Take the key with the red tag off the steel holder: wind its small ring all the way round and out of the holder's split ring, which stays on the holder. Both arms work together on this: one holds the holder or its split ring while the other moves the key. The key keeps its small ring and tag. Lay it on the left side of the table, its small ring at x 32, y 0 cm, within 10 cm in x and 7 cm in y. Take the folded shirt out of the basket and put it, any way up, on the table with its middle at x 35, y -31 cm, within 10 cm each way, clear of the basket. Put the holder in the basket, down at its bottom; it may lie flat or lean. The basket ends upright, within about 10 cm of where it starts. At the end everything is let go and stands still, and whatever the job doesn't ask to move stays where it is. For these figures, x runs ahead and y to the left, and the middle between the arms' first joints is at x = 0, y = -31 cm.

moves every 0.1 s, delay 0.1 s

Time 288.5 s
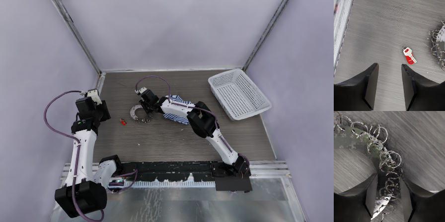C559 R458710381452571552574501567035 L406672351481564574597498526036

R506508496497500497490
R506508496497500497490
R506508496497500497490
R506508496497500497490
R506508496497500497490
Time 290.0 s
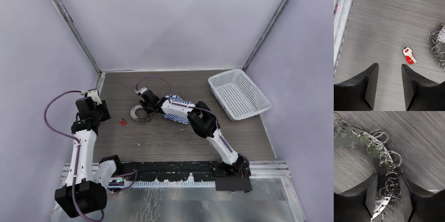C559 R459710380452571552574500567034 L406672351481564574597498526036

R530443492
R534429496502502503490
R545423502503504504470
R553417509505505506471
R559411513506506508471
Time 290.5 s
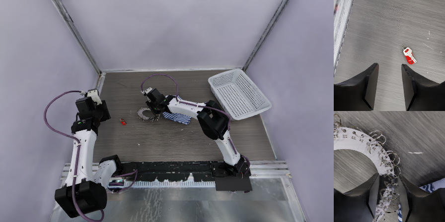C559 R474703374459578548575498566030 L406672351481564574597498526036

R562409514506506509490
R565410513506506508490
R569414510505505507490
R575426510505505505490
R580436511504504505490
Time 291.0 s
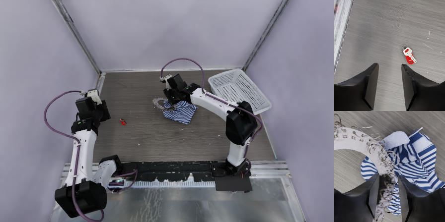C559 R501681378463577552581499558030 L406672351481564574597498526036

R584453516505504504490
R586465521505504504490
R585474524506503504490
R582475526507502505490
R579472527509501505490
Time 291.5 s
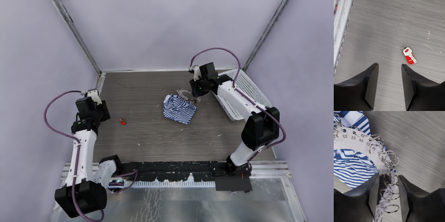C559 R538675385471580553588501547030 L406672351481564574597498526036

R576469527510501505490
R572469527510500504490
R570469530511499504490
R566470533511499503490
R565472534511499503490
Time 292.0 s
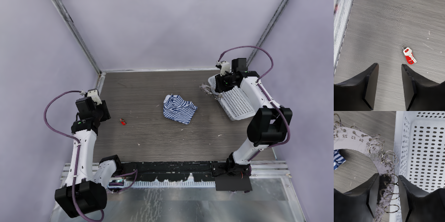C559 R572675392475579555592503538030 L406672351481564574597498526036

R560473531510499502490
R556472529510499502490
R550472527510499501490
R545472524510499501490
R538472521509498501490
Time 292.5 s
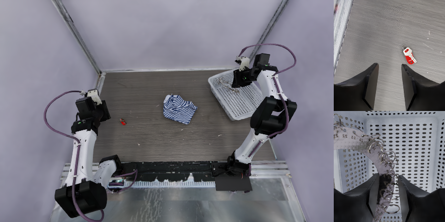C559 R597676401477579558594503533030 L406672351481564574597498526036

R533472519509498501490
R520472515509498501490
R508472511509497501490
R500472509509497501490
R498470510509497501490
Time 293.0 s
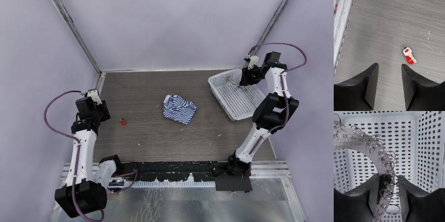C559 R608676404478579558595503532030 L406672351481564574597498526036

R499470511510498501490
R499470511510498501490
R499474510509498500490
R499479508507499500490
R501484505505499499490
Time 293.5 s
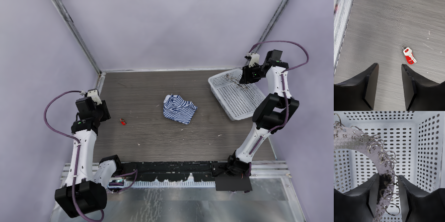C559 R607672406475576560594504534030 L406672351481564574597498526036

R501489503504500499490
R501493501
R501495500
R501496499
R501497498
